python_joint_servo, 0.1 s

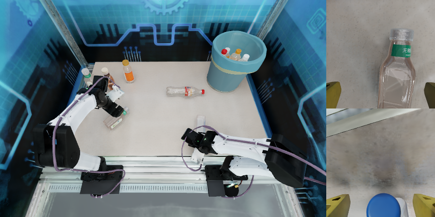R joints 56 71 26 -38 24 -108, 156 -192 25, 41 -13 -91, 28 96 -1, 62. L joints -4 85 59 -45 2 33, 321 277 116, 33 -5 -94, -58 -80 -16, 85. Camera -116 0 852, 50 0 -86, 0 -100 -1
right.servo_j([0.985, 1.248, 0.458, -0.657, 0.423, -1.890])
right.gripper.move(0.062)
left.servo_j([-0.069, 1.476, 1.037, -0.784, 0.034, 0.575])
left.gripper.move(0.085)

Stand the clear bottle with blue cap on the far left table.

right.servo_j([0.982, 1.251, 0.464, -0.654, 0.424, -1.894])
left.servo_j([-0.087, 1.472, 1.024, -0.846, -0.002, 0.597])
